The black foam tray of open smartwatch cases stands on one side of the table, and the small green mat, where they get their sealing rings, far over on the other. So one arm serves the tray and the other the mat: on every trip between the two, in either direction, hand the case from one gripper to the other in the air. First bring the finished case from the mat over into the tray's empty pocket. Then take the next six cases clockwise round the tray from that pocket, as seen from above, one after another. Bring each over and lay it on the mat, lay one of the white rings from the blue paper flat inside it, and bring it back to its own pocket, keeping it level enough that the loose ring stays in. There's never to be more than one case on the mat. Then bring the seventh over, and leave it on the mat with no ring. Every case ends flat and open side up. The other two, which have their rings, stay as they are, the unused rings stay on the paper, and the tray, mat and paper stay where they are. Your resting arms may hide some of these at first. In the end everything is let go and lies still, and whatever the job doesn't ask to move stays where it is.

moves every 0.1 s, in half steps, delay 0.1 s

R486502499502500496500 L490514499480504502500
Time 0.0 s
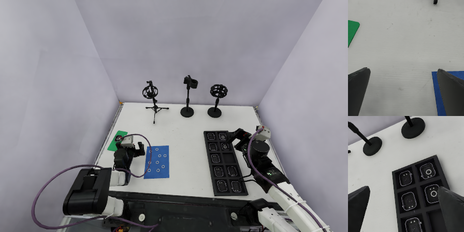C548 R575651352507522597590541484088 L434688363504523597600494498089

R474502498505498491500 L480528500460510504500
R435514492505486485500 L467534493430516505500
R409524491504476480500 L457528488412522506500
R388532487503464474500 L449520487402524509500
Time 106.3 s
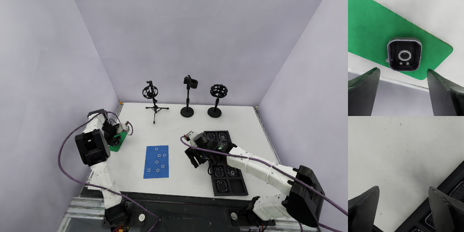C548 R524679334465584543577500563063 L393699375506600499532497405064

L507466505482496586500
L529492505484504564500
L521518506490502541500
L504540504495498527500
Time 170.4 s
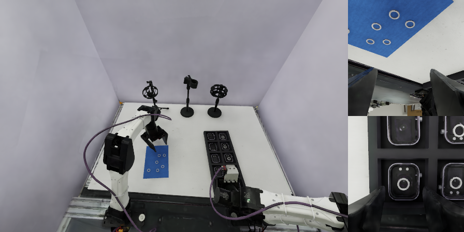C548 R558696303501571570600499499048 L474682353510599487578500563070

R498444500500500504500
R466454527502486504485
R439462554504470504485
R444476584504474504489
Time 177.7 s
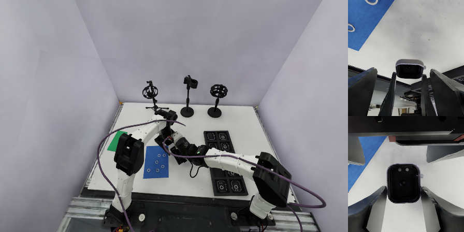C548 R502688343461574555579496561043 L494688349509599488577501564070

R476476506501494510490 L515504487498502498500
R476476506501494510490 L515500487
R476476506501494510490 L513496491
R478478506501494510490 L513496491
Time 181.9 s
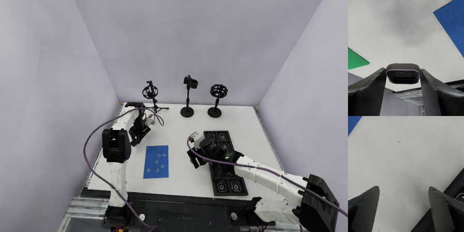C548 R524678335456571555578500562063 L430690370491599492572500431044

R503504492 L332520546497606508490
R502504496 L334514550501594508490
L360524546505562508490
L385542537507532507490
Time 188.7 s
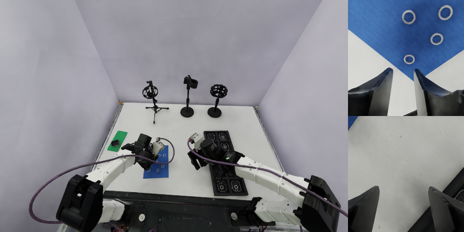C548 R524679334456572554577500563063 L457696331520595525572503431027

L507534485492500499500
L507530487492500499500
L507528487492500499500
L507528489492502499500
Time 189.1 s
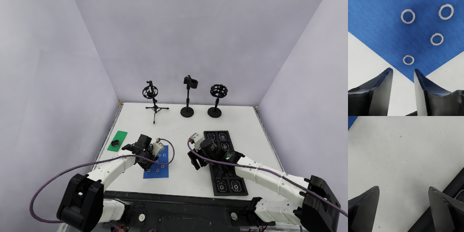C548 R524679334456572554577500563063 L457697331520595525573503431027

L507528489492502499500
L507524489494502499500
L507514491
L506502497
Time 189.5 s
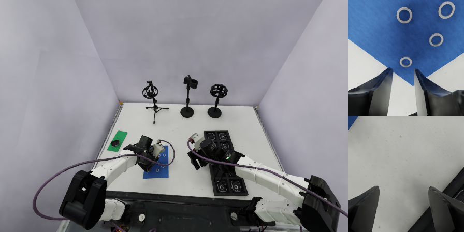C548 R524679334456572554577500563063 L458701329519596521572501431027

L504498502
hold
hold
hold
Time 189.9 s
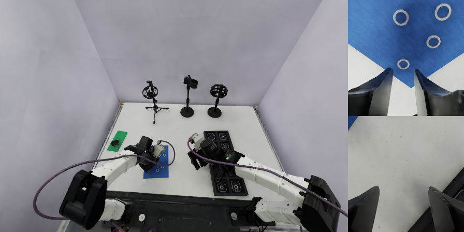C548 R524679334456572554577500563063 L458701329521595522572500431027

hold
L501506506502498498500
L503516512506500497500
L501522508
L500526502500500500500
L498522498
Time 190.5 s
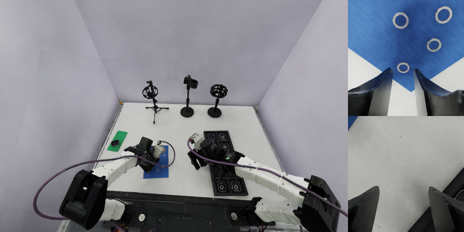C548 R524679334456572554577500563063 L459703329522595523572501431027

L498518496496500502500
L496512496
L498508498
L498506500
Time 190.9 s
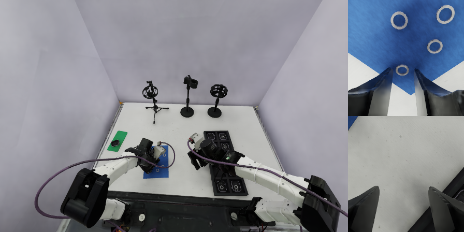C548 R524679334456572554577500563063 L458705329521595522572500431027

L498506500
L498506500
L498506500
L498506500
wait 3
L498502500500498500483
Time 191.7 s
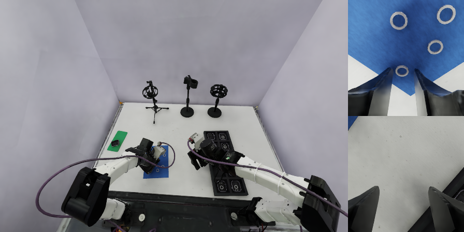C548 R524679334456572554577500563063 L458705329521595522572500431027

L498502500500498500483
L498502500500498500487
L496502500500500502495
L496502500500500502495
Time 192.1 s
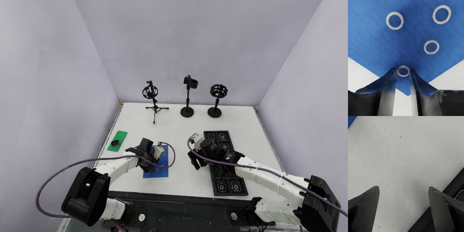C548 R524679334456572554577500563063 L459705329522595522572500431016

L496502500500500502495
L496480498498500502505
L495460494
L493436487494514503500
L492414481494530503500
L465412513500544500500
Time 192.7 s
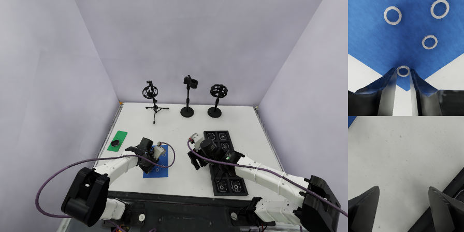C548 R524679334456572554577500563063 L458701328520596518570499429016

L438424540504552496500
L399448562499550494500
L384466569495550494500
L380474568491552495500
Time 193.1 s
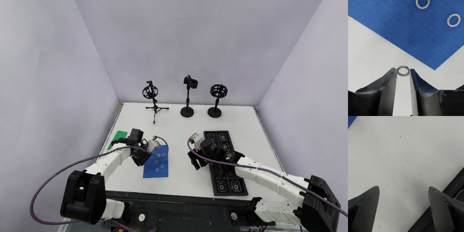C548 R524679334456572554577500563063 L444693338523596517559500419016

L382474566491550493500
L386466565493550491500
L388460567493546489500
L390456567493542487500
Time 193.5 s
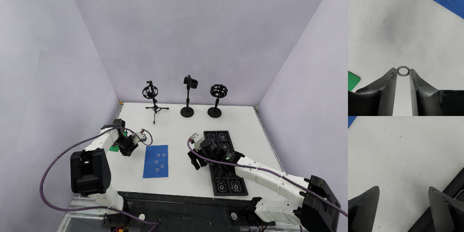C548 R524679334456572554577500563063 L423692353525596510545498411016

L394456566493536487500
L397462580501528492500
L400470592510522495500
L428490571510514495500
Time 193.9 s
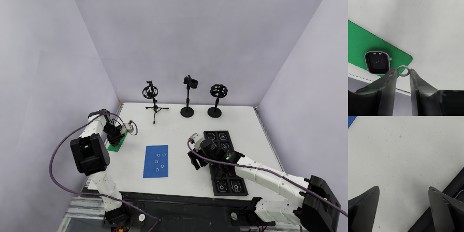C548 R524679334456572554577500563063 L402690371525596510535500406016

L452510547505506493500
L483520510499504492500
L500518500499502492500
L506508495501502492500
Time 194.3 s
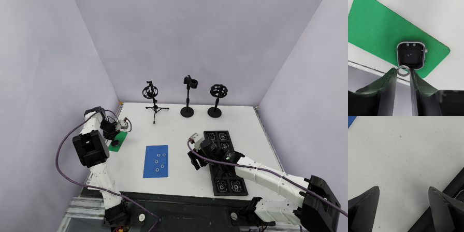C548 R524679334456572554577500563063 L396695377525596510534501406016

L509504491499502492500
L511504487497502492500
L511500487497502492500
L511500485497502490500
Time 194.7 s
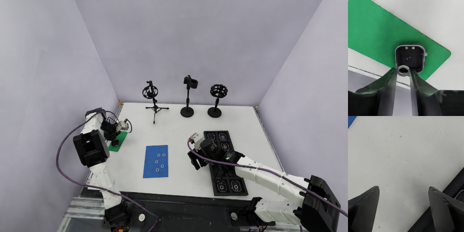C548 R524679334456572554577500563063 L396697376525596510534501406016

L511498485497502490500
L511494487499502492500
L509494489499502492500
L509492489499502492500
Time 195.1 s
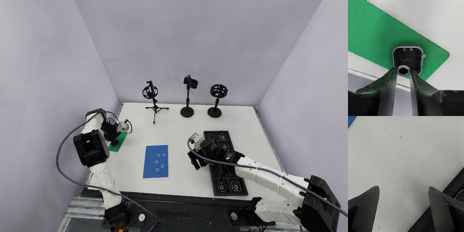C548 R524679334456572554577500563063 L396698376526596509534499406016

L507486493501502492500
L507486493501502492500
L507488493501502494500
L504488496
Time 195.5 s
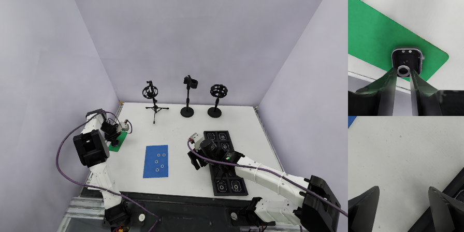C548 R524679334456572554577500563063 L396698376528596510533500406016

L503488494
L503488494
L501488494
L502490496
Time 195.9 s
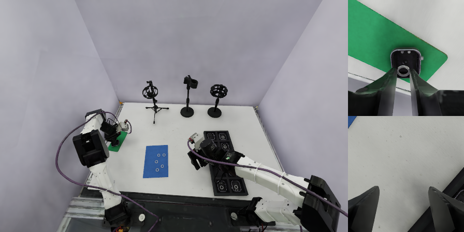C548 R524679334456572554577500563063 L397698375529595509533499405016

L500490500
L498490500
L498490502
L498490502
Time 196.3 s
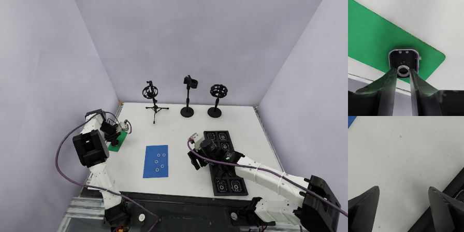C548 R524679334456572554577500563063 L397697375529595509533499405016

L498494502
hold
hold
hold
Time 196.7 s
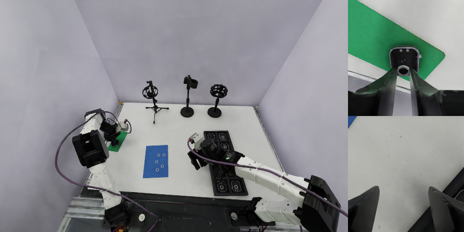C548 R524679334456572554577500563063 L397697375529595509533499405016

L492512505502496502500
L485524509504494502500
L487532507504494502500
L490538503
L494538503500496500500
L498532502
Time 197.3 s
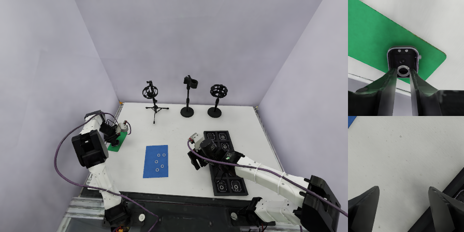C548 R524679334456572554577500563063 L396700374529595509534498406016

L498522504
L500524500498496500500
L500520500
L498514504
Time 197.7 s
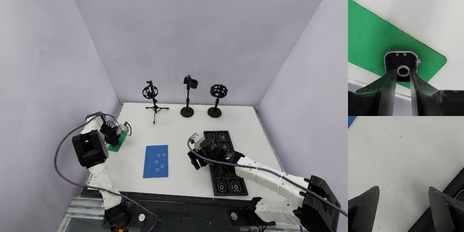C548 R524679334456572554577500563063 L396702374529595509534499406016

L498514504
L496514504
L499514506500498500514
L498512504500498500507
L498512502500498500505
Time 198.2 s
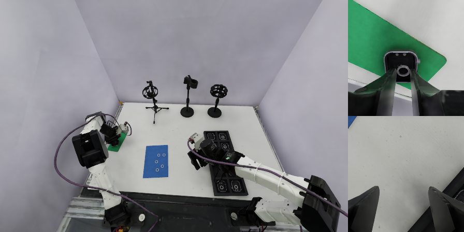C548 R524679334456572554577500563063 L396702374529595510535499406027

L500512500
L500484500
L502456496500500500500
L500446500
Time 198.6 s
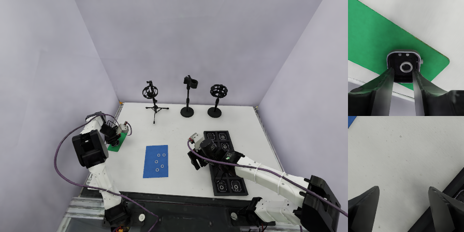C548 R524679334456572554577500563063 L396701375529595511535500406024

L497440506504500502500
L471446495486490546540
L446454481468480589540
L483474488464490590534
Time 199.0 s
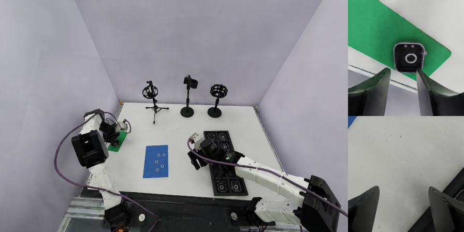C548 R524679334456572554577500563063 L392697374517598508539501408062

L537488505471508573507
L537512511482510546500
L513536507491504529500
L487550493492498517500
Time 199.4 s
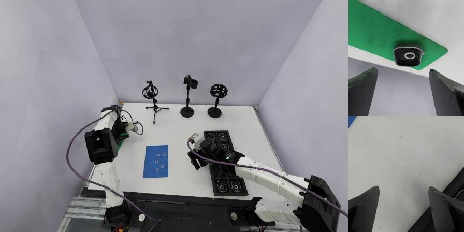C548 R524679334456572554577500563063 L401697377491600499534502406068

L477554486491496511500
L481540488491498509500
L485528489493500507500
L487516491493500507500
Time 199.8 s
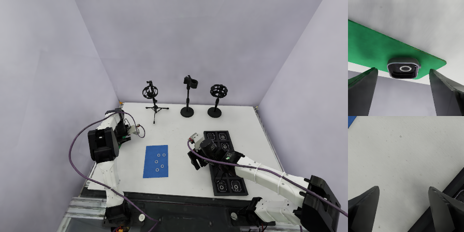C548 R524679334456572554577500563063 L400703376489599496535500406068

L489512491495500507500
L487510491495500507500
L487508491495500507500
L487508491495500507500
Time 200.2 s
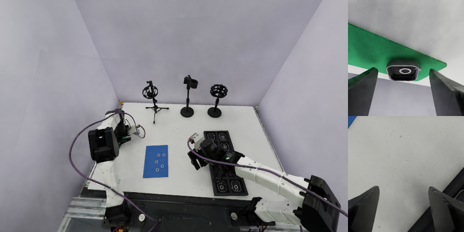C548 R524679334456572554577500563063 L400703375489599495535500406068

L487508491495500507500
L489508493495500507500
L493508493494500505500
L496504496
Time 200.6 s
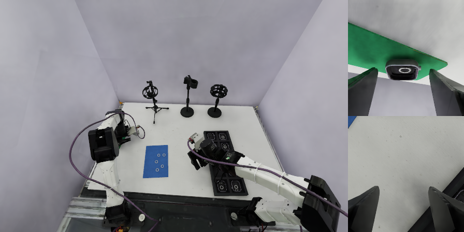C548 R524679334456572554577500563063 L398704375486599494535499406068

hold
hold
L500496504
L502496504
